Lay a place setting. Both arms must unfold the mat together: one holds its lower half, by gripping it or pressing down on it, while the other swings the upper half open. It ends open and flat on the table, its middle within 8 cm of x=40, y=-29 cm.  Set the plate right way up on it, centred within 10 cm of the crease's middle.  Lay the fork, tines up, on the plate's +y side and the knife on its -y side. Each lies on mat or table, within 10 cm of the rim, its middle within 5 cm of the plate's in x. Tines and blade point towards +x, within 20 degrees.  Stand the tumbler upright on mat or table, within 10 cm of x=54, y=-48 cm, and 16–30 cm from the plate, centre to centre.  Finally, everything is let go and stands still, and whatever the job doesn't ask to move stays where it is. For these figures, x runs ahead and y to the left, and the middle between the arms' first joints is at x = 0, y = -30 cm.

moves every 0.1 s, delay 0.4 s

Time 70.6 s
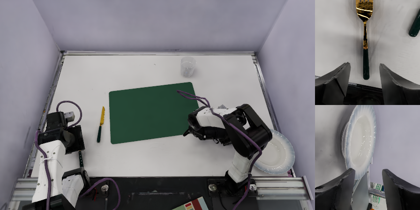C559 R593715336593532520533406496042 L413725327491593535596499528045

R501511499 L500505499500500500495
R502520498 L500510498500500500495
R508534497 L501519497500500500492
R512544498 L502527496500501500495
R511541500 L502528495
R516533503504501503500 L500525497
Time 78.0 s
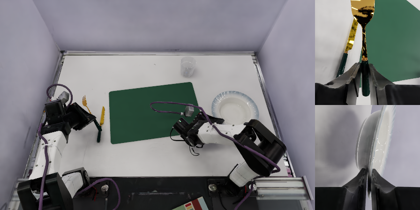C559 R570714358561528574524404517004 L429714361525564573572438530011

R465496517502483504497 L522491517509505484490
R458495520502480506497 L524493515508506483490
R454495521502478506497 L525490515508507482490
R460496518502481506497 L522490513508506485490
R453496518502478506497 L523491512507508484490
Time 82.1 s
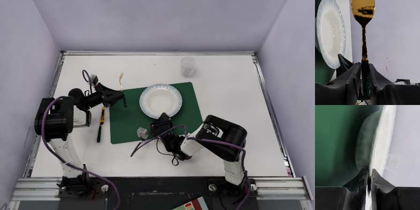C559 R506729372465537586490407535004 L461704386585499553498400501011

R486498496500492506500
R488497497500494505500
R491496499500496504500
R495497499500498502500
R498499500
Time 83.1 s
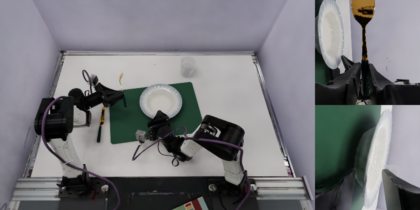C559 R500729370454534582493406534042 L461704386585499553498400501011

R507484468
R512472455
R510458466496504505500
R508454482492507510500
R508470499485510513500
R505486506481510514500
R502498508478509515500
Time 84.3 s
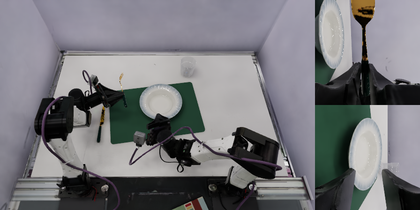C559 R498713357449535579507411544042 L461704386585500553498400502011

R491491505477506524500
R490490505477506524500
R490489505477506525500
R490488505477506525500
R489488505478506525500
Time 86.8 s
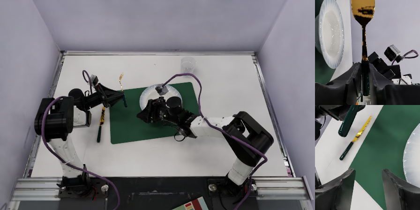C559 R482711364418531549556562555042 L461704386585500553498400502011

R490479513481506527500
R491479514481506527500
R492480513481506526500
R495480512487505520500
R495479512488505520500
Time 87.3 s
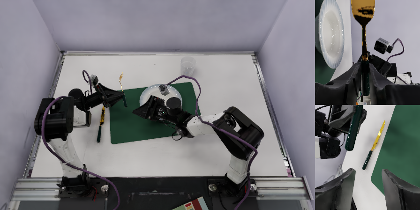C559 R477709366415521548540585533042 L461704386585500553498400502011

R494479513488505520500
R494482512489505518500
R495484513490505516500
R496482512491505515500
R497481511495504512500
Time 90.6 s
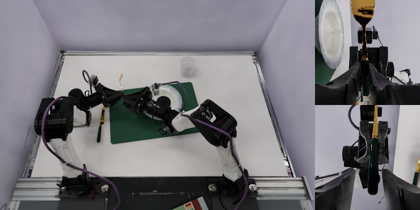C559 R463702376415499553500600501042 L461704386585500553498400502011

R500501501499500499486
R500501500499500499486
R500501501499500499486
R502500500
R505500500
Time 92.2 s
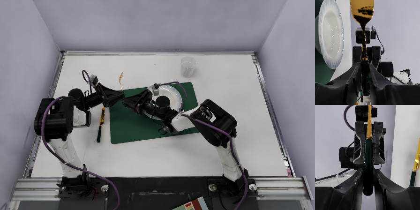C559 R463704377416502554502600499014 L461704386584500554498400502011

hold
hold
L499500501500500500529
L499500501500500500529
L499500501500500500526
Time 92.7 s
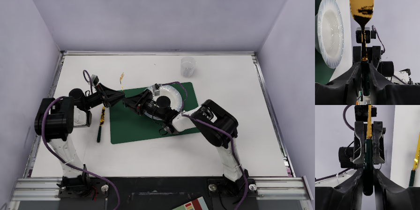C559 R464704376416503554502600498014 L462704385585500553498400502011

R498494501
R497492501
R497493501
R497493501
R497493501 L493500497
R497493501 L486500493
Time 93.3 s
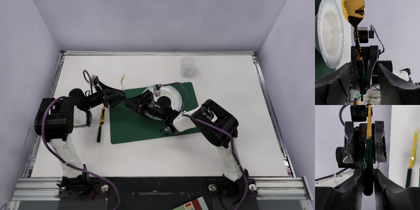C559 R464706376416505553504600497014 L462704385585500553499400502039

R497494501503500500490 L475502484501497502500
R498495501503501497490 L469504475502496505500
R499497501503501496490 L472503471503497506500
R500502501503502489490 L478502473506494510500
R500505500503503482490 L484506475507492514500
R500507500504504476490 L488514475505489518500
R500510499505504472490 L488517479505486520500
R500517497504504469490 L487520483503485523500
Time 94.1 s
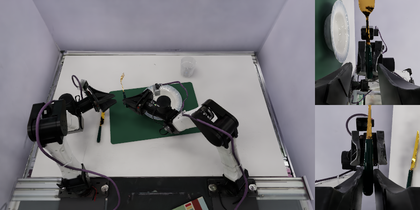C559 R464705377416504553504600498014 L452706382581502559501400502039

R502525497503504467490 L486525484501485524500
R505531496502505465490 L485527485499486525500
R507531496502505465490 L485529484497487526500
R508529496502505464490 L485531483495489526500
R509526496502505465490 L485532482493490527500
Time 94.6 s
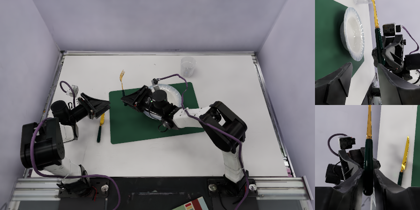C559 R463702377420519557526596505014 L445706373570511571525404490039

R511524496503505465490 L486532481492492527500
R513526496503505464490 L488533479491493527500
R515530496502505463490 L489533479490494528500
R515533496502506462490 L491531479489496528500
R516541496501506461490 L490530479489497529500
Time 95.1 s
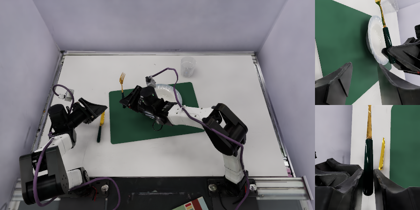C559 R462707377432541561556582507014 L439709369552526581555417492039

R519550495500506459490 L488527480489498529500
R521553494499506458490 L487522483490499529500
R523550494500506459490 L486518485491500529500
R523546494501506459490 L486515486491500530500
R525545494502506459490 L486513486491501530500
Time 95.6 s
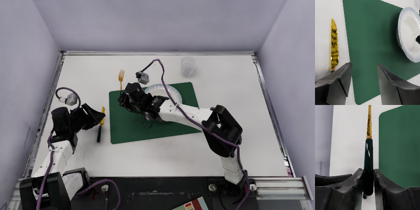C559 R460705377450553568578562509014 L435716363534546582580440501039

R525547494502506459490 L485512486492501530500
R527550494502506458490 L484510487492501530500
R528552494501505464490 L485508489493501524500
R529550494500504471490 L488504492495500518500
R530544493499503477490 L490501495497499513500
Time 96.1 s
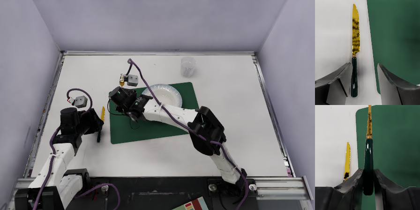C559 R460713377473564572594533507014 L432722358517562576595470503039

R525535496500503482490 L494500497498499509500
R522533496500502484490 L497499498499500507500
R521533495499502485490 L498498500499500504500
R520535494499502485490 L500497500
R520535494499502486490 L501497500
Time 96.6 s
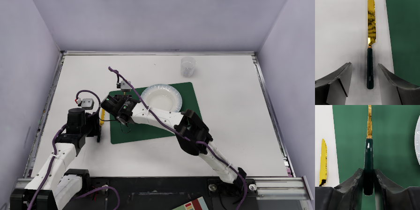C559 R461723377490567574599511504014 L428725355503570571600494502039

R520536494499501487490 L501497501
R519537494499501487490 L502497501
R518535494499501487490 L502497501
R516529495500501488490 L502498500
R516527495500501488490 L501500499
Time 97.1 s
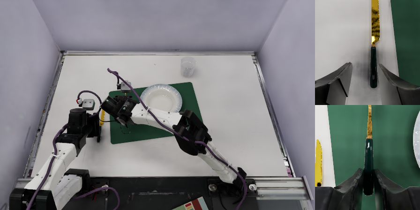C559 R462725377492567574600508503014 L427726354500571571600498502039

R517526495500501488540 L500501499
R518526494499501488540
R518527494499501487538
R517525493498501488506
R514520494498500491500
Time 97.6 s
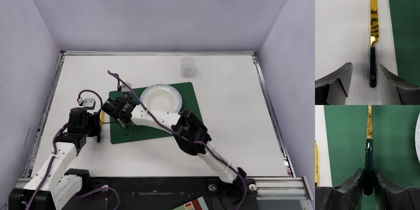C559 R462728377492567574600508503014 L428725354500571571600499501039

R511511494498500494500
R506501498
R501495501
R500494501
R499494501
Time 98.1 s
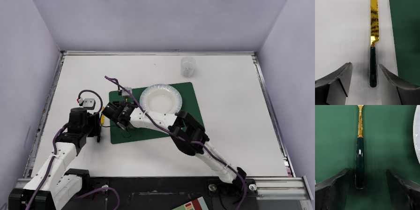C559 R466735376499568574600498503055 L428725354500571571600499502039

R499494501
R499494501
R499494501
R498495501
R498495501
R497495502
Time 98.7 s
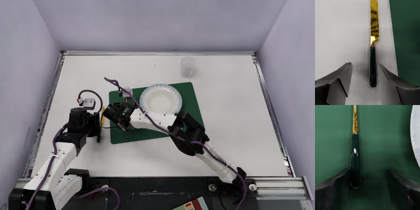C559 R467736375501568573600496503055 L428725354500571571600499502039

R497495502
R497495502
R497495501
R497496501
R497496501
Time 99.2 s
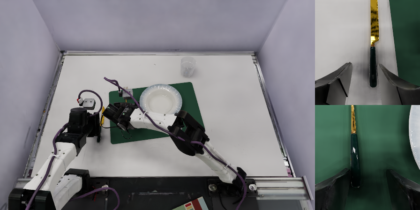C559 R468736375501568573600495503055 L428725354500571571600499502039

R497496501
R497496501
R497497501
R497497501
R497496501
R497497500
R498497500
R498498500
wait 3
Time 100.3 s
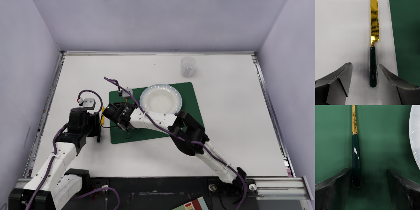C559 R467735375501568573600496503055 L428725354500571571600499502039

hold
R499489500 L504506502
R497478500 L509513504
R501465497 L510520504
R508460493 L508524502
R515461488498500495500 L504524501
R514473489498500494500 L502515503502498501500
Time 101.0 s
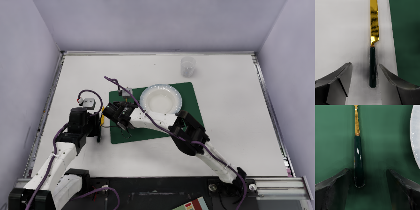C559 R466733376499568574600498503055 L428725355500571571600499502039

R520476486498500495500 L501510503503498501500
R526480482497501494500 L499507503503498501500
R533478478497501494500 L498509501
R528486481497501494500 L498510499
R534494483496501494500 L498510497
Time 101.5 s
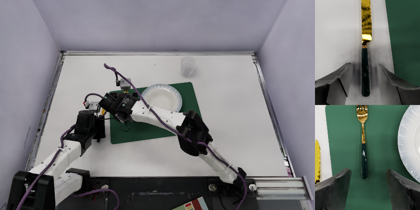C559 R465717376497566575600502503055 L431733355501573569600498501039

R540503484495502493500 L498510496
R549510484494503492500 L498511495
R538509488495502494500 L498510494
R540508493495503496500 L498507496
R544511496495504497500 L499506496
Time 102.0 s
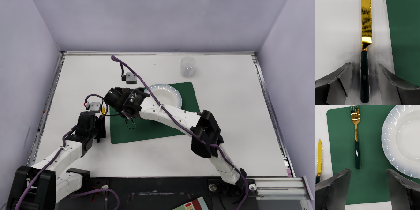C559 R472703372496566575600504502055 L431735356500571571600498502039

R552516495494505496500 L498506495
R540515497495504497500 L498506495
R537511497496503498500 L498506495499500501461
R537513496495503498500 L499506495498500501461
R546516494494503497500 L500506494498501501474
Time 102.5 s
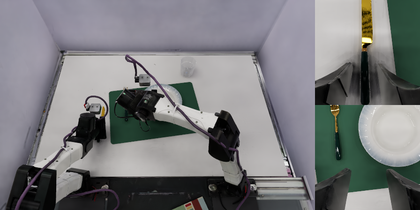C559 R486701367499569573600500501055 L431736356500570572600498502039

R538514496495502496500 L499506494497501501488
R538513496495502497500 L499506494497501501488
R538514495494501496500 L499506493497501501488
R547518493493502495500 L499506493497501501490
R539517495494501495500 L499506493497501501490
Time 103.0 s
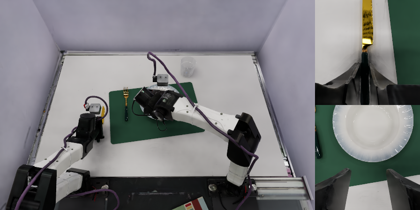C559 R502700366503571570600501495055 L431736356499569573600498503012

R538515494494501495500 L499506493496501501490
R538516493493500495500 L499506493496501501490
R546518492492501495500 L499506493496501501490
R539518494493501495500 L500506494496501501490
R538516493493501495500 L500502494496500501490
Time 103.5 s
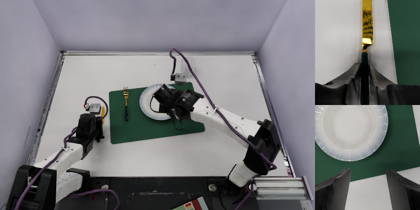C559 R518698365505573568599504490055 L431736356499568573600498503012

R539518492492500495500 L500498494496500501490
R547521490490500494500 L500493494497500501490
R539519491491500494500 L499493496
R537517490491499495500 L499482500
R538520489490499495500 L500471504
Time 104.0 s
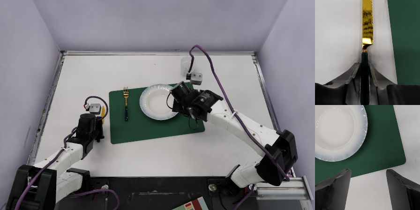C559 R532697364506575566599505486055 L431736356499568573600498502012

R546523487488500494500 L500460506
R539521489489500494500 L501461510503500499490
R536520488489499495500 L502457515506500499490
R537521487488498495500 L502456517507500499490
R545523486487499496500 L503451518508500499490
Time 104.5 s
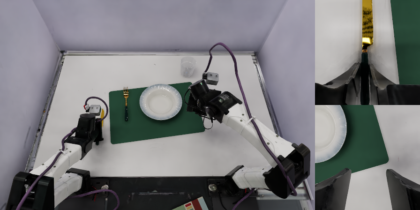C559 R545696363507576565598506483055 L431736353499573569600500502012

R536521487488499496500 L503454520510500498490
R534521487488497496500 L503462519510500498490
R534521487487496497500 L502472517509500498490
R542522486486498497500 L502475517509500498490
R534521487487498498500 L503473520511500498490
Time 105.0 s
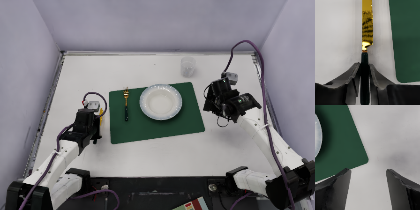C559 R561695362511578562597504476055 L430728351498577564600501502012

R530521487487497499500 L503472522512500498490
R529521488488496499500 L503474521511500498490
R533520488488497500500 L502480517509500498490
R529518490489497500500 L502488511506500499490
R521517491489496501500 L501495505503500500490
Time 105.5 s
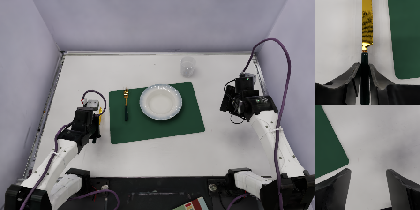C559 R578694360515580558596502471055 L430725351498577564600501502012

R515516493490495501500 L500499502
R514515495491496501500
R513514497492497502500
R510513498492497502500
R509512499492497502500
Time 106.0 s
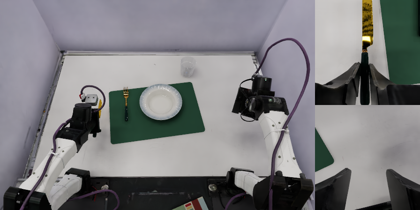C559 R590695357517583554595500469055 L431719355499571570600499502012

R507512499493497502500
R508512498493498502500
R508512498493498502500
R505512499493498502500
R502512500493498502500
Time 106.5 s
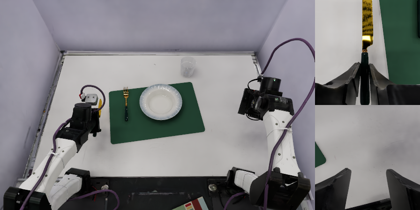C559 R596696356517584551595499470055 L431719356499570571600499502012

R500513500493497503500
R499513499494498503500
R499513499494498503500
R499513499494498502500
R500512499494499502500
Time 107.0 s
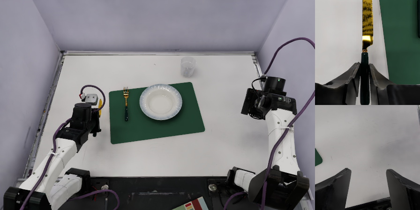C559 R598696356518585550595498470055 L431719356499570571600499502012

R500508499496499501500
R500504499
hold
hold
hold
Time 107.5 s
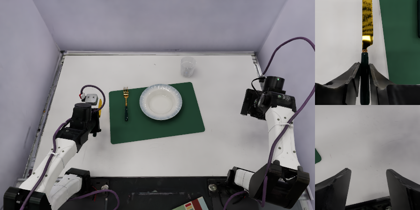C559 R598698356515587547596499471055 L431719356499570571600499502012

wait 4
L507501500
L515500502
L528500505
L537497509501499499490
L539492513503496498490
L539488517504494498490
L539487519505493497490
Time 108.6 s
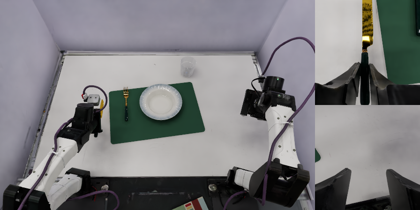C559 R598699355515588546596499472055 L433719356500571570600500500012

L541487520505493497490
L528489516506492497490
L529489515506492497490
L531489515505492497490
L541489517505494497490
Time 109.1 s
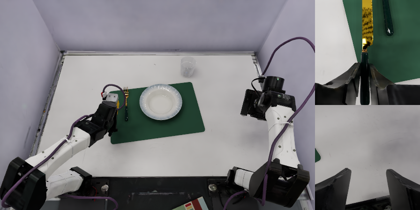C559 R598699355515587546596499472055 L451721358503574567600502493012

L531491514504494497490
L529492512504494498490
L530491513504494498490
L540490515504495499490
L531493510503495499490
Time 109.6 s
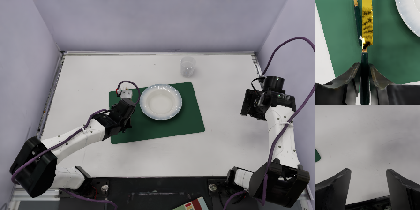C559 R598699355515587546596499472055 L464720361503573568600502494012

L528495509502495499490
L527495508502494500490
L536494511502495500490
L528495508502495500490
L527496507501495501490
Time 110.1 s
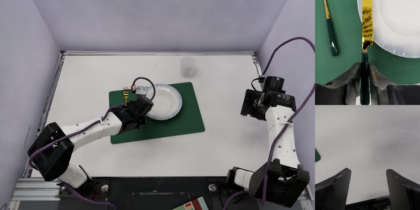C559 R598699355515587546596499472055 L480719366505571570600500493012

L526496507501495501490
L536495510501495501490
L527497506501496501490
L525498505501496502490
L524497506501495502490
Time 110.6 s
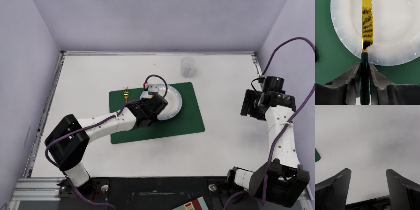C559 R598699355515588546596499472055 L492718368505571570600499493012

L534495509502496502490
L526497506501496501490
L525498504501496502490
L524498505501496503490
L534496509501496502490
